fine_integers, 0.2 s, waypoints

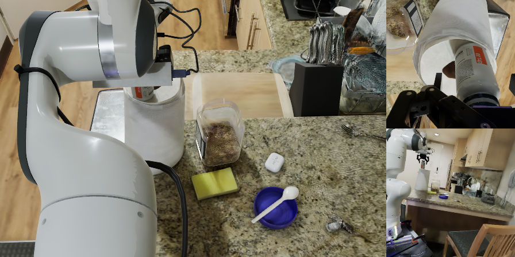R 487 466 344, 23 22 -95, -69 72 0, 85. Camera 134 7 903, 46 40 -80, 66 -75 1
48678,46560,34365,-10590,26354,1676,8519

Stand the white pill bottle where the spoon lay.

48831,46670,34463,-10494,26113,1807,8092
